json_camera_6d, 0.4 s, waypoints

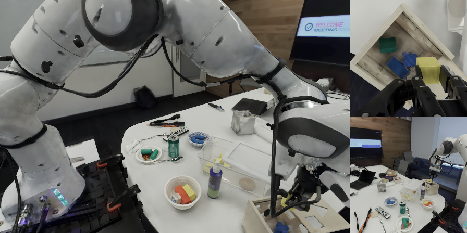R 342 242 501, 0 74 67, 58 -55 60, 29. Camera 652, -2 -89 -46
{"arm": {"position": [0.342, 0.242, 0.501], "rotation": [-0.813, -0.388, 0.434, 0.582, -0.548, 0.601], "gripper": 0.029}}

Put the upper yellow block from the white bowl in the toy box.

{"arm": {"position": [0.327, 0.247, 0.514], "rotation": [-0.819, -0.382, 0.429, 0.574, -0.551, 0.605], "gripper": 0.000}}
